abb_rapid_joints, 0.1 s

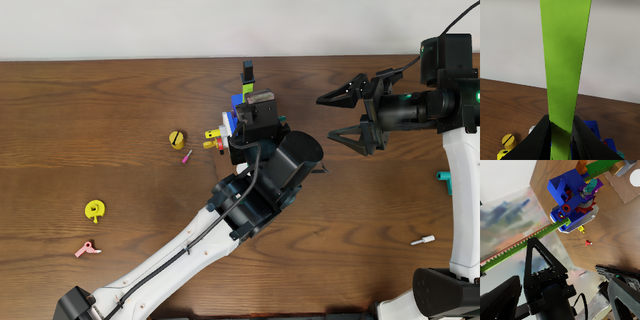R joints -1 99 117 -84 -54 49, 351 -120 373, 24 80 -54, -50 -38 -78, 69. L joints -51 91 83 -21 -58 -27, 381 17 353, 95 19 -25, 20 -98 1, 16. Camera 50 42 932, 38 -1 -93, -3 -100 0
T_ROB_R: MoveAbsJ [-1.0,99.4,116.5,-84.2,-54.5,49.1], vmax, fine, tool0;
T_ROB_R: g_MoveTo 69.0;
T_ROB_L: MoveAbsJ [-51.1,91.2,82.9,-21.1,-58.2,-26.6], vmax, fine, tool0;
T_ROB_L: g_MoveTo 15.7;

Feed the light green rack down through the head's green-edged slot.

T_ROB_R: g_MoveTo 69.6;
T_ROB_L: g_MoveTo 0.0;
